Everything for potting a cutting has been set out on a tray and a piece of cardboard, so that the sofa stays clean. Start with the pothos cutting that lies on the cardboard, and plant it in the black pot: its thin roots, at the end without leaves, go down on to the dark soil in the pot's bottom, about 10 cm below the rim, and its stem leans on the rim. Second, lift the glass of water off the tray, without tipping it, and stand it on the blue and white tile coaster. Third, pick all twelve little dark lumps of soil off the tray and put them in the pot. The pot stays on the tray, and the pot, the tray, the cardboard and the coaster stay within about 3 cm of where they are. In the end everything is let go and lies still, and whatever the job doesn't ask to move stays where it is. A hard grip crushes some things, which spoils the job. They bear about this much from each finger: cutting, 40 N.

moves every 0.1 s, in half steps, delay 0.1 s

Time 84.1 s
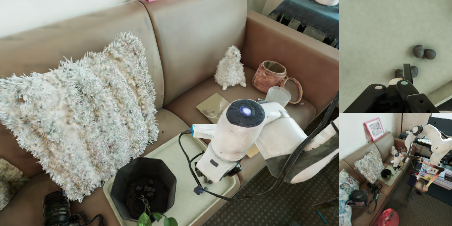C551 R537660309500600500600500503046e610507307

R502496499
R504496500
R504496500
R504496500
R504496500
R504496500
R504496500
R504496500
R507504501501512497500
R508510503499524498500
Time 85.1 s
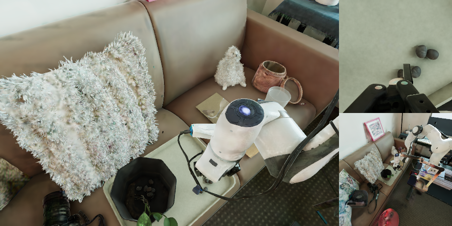C551 R536660309499600500600501502046e610507307

R509524505499542498500
R509536507499554498500
R507548508499544498500
R503558503500530500500
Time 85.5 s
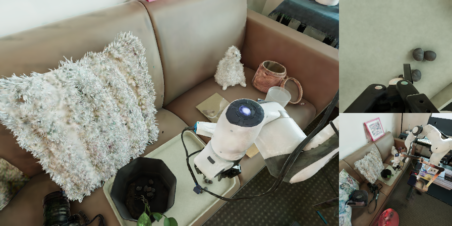C551 R537661310500600500599500488046e610507307

R498560501500518500500
R496562500500510500500
R494556500500508500500
R493550503
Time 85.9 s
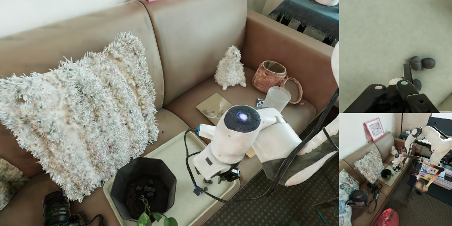C551 R538667310501600499597499477046e610513307

R493538503
R494530502e483522494
R496522502e483514496
R496518502
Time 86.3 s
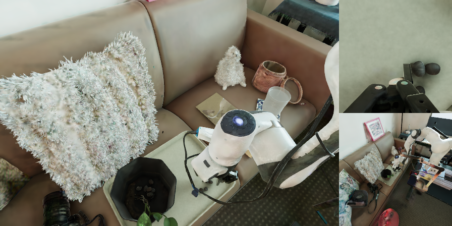C551 R538670310501600499597499476046e609516307

R494516502
R496514502
R496512500499504503460
R497510497499502503460
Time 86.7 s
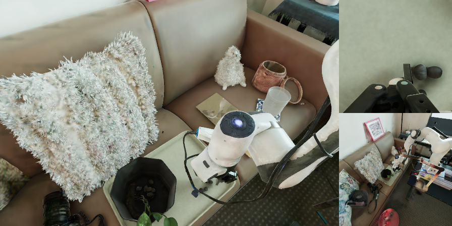C551 R538671310501600500597499476045e607516307

R498508496499502503460
R499504498500500500467
R502502499500500500473
R502502499500500500473
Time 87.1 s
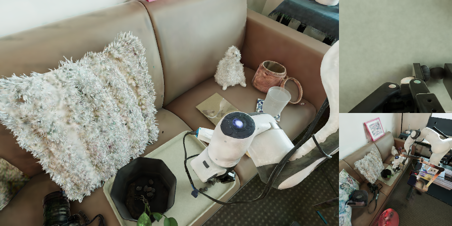C551 R537672310500600500597500475027e607517307

R502502499500500500473
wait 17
R502486499
R501468497
R487418495
R475370491
R459320484
R458292481
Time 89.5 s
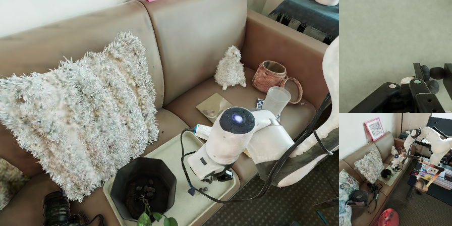C551 R532665310497600500596503474027e606512306

R456286472501496491490
R456292466502494488490
R433330456502492488490
R408366449500492489490
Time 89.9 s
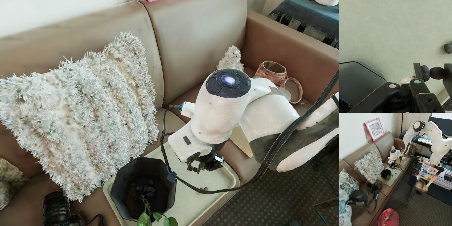C551 R517637308495600500596505471027e605495305

R380418445500492489490
R359458445500492489490
R366516457500494489490
R376562466499496492490
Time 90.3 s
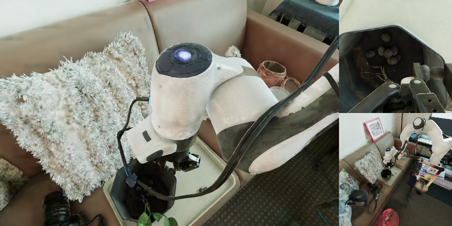C551 R498624300497600501596503473027e595490300

R423606481497498493490
R466636496495500493490
R497638508495500493490
R504624516
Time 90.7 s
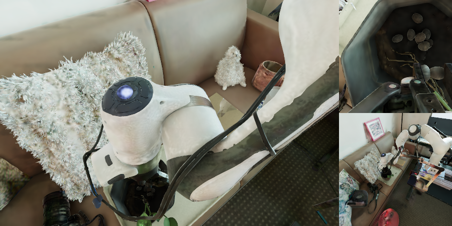C551 R485636295500600501596501473027e581502296

R498590516
R493560516501494502490
R490528513503494501490
R490508513503492501490
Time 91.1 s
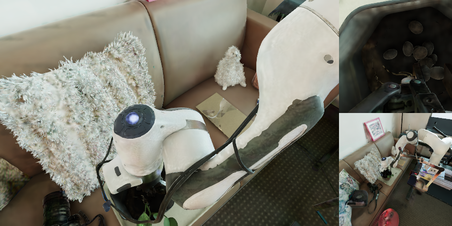C551 R486651295501600499596499472027e579513295

R494496511503492501490
R496494512503492501490
R500494511502492499490
R502494510502492499490
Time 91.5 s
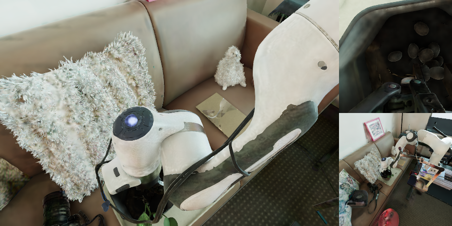C551 R485652296500600499596500472027e578515294

R503496507
R503496503
R504496500
R504496500
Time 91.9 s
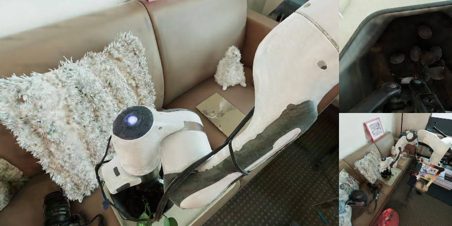C551 R485652297500600500597500475027e578515294

R504496500
R504496500
R504496500
R504496500
R502496499
R502496499
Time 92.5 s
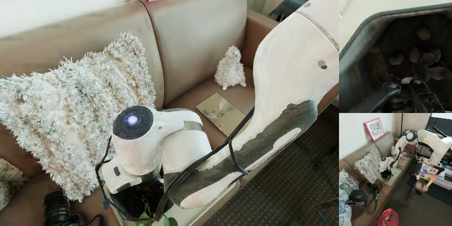C551 R485652297500600500597500475027e578515294

R501496497
hold
hold
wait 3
R502484499500500500514
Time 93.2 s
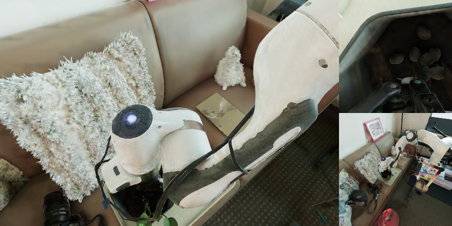C551 R485652297501600500597499475027e578515294

R502466499500500500512
R503418501500500500512
R503376501500500500505
R535348505502496499500
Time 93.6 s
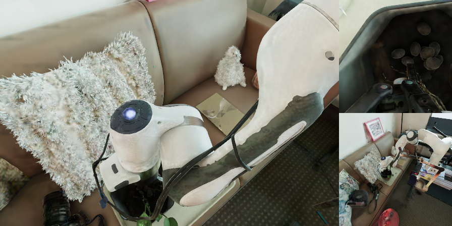C551 R484647297500600499597500475039e580512296

R569338506501492497500
R631382509500484496500
R679428511500478496500
R705482511498470496500
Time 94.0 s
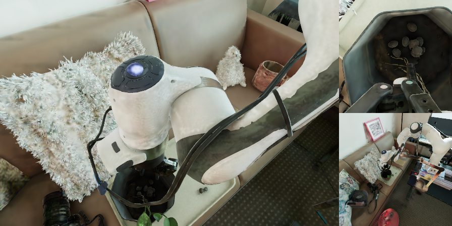C551 R491626300499600501598501481039e590496300

R705516510497464499500
R673568505496456502500
R637606503497450503500
R584632498498450505508
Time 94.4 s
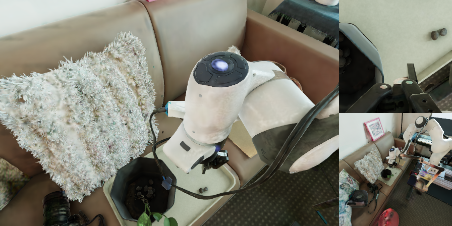C551 R522630303503600501600497501039e607488304

R542646496498452505508
R509638494496460506506
R489628500496466506500
R479600506499476507500
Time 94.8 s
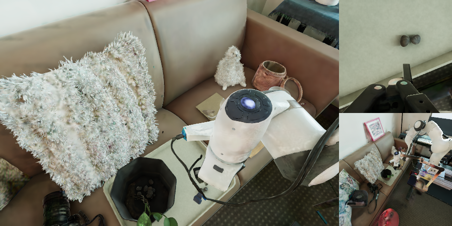C551 R535648301503600500597497524047e610496306

R476576510499484507500
R475550512500492506500
R477532513500496506500
R477522512500498506500
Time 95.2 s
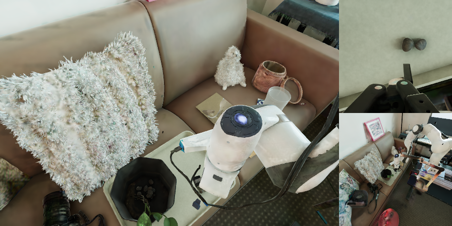C551 R535657301503600499595497532047e608505307

R480518510500498506500
R481518508
R481518508
R485518506
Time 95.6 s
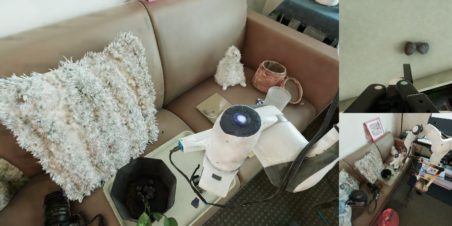C551 R534658302502600499594499533047e608506307

R489514505
R494508500
hold
hold
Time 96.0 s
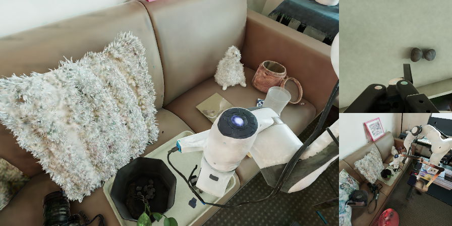C551 R532660302500600500594500534047e606507307

R503496501
R503496501
R503496501
R503496501
R503496501
R503496501
R503496501
R503496501
R502508499
R502520499
R500542500
R497564499
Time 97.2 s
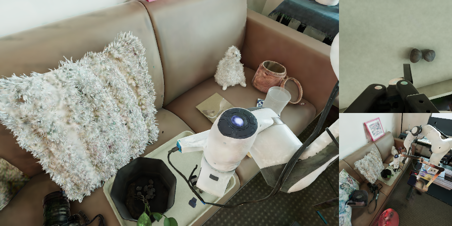C551 R533660303500600500594500533047e606508307

R494570496
R489568494
R487556495
R486546497
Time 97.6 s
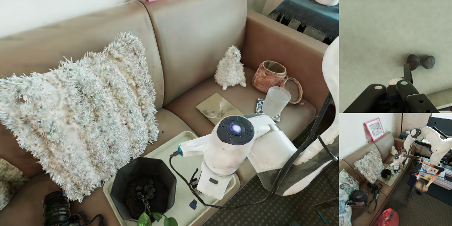C551 R534668303501600499594500533047e605513306

R487532501e473522492
R489522500e475514493
R491514499
R491510499
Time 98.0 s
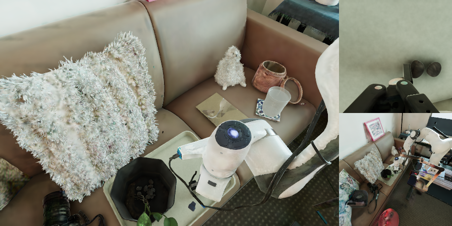C551 R533671303500600499594500534047e604517306

R492508497
R495508498
R496508495500502500460
R496508495500504500460
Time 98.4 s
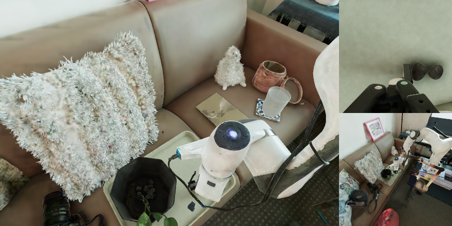C551 R532672303500600500594500535045e603517306

R497506497499504498460
R501504497499504498467
R504504498499502498475
R504504498501500497475
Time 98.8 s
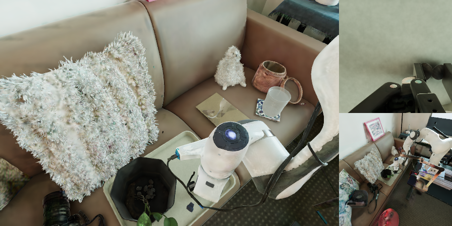C551 R532672303499600499594501534025e602517305

R504504498501500497475
R504504498
R504504498
R504504498
R504504498
R502504499
R504504498
R502504499
R504504498
R502504499
R502504499
R504504498
R504504498
R502504499
R502504499
R504504498
R504504498
R502504499
R502486499
R502468499
R496418500
R490366497
R483314496501500497478
R490282496502498495479
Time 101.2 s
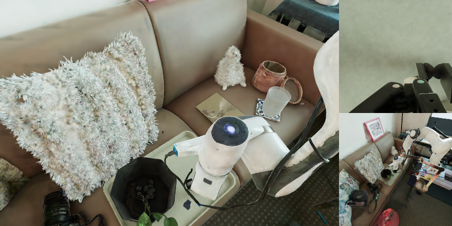C551 R528665303498600499595502532018e602512305

R482276492501496493487
R475282486503492492500
R438330480503492490500
R404374476503490490500
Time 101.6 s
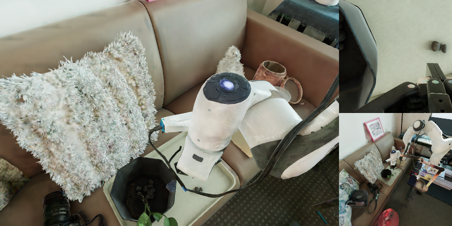C551 R517636303496600499595504529000e603493304

R371428475503492490500
R344468477501492493500
R350522486501492493500
R360564490500494494500
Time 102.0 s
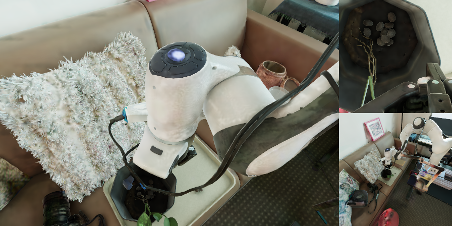C551 R497623299498600501595502531000e593489299

R410608498496496495500
R455636507497498497500
R490638517
R500626522
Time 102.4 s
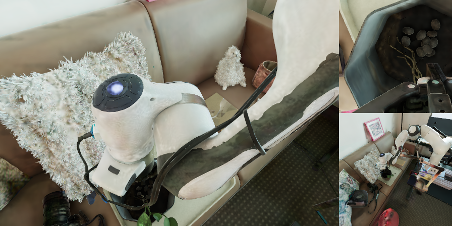C551 R483636296500600500595500531000e580502295

R496590523
R491558521501494502500
R488526518503494503500
R488506518503492503500
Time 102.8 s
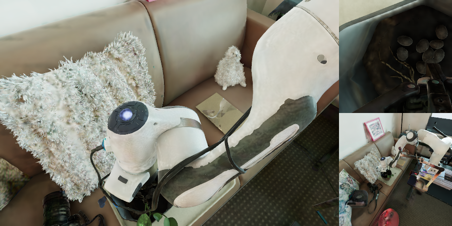C551 R484650296501600498595499530000e577514294

R490496517505492502500
R493494516505492502500
R497494514503494501500
R499496513503494501500
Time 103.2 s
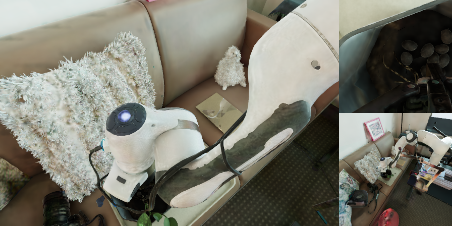C551 R483652297501600498595500531000e577516293

R500496511
R501496508
R502498504
hold
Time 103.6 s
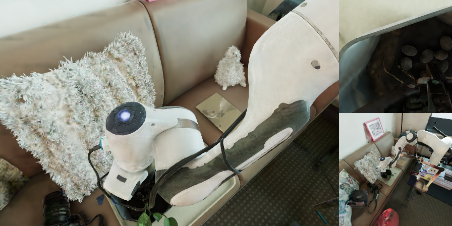C551 R482651299500600500594500533000e577516293

hold
hold
R503498497
R500498496
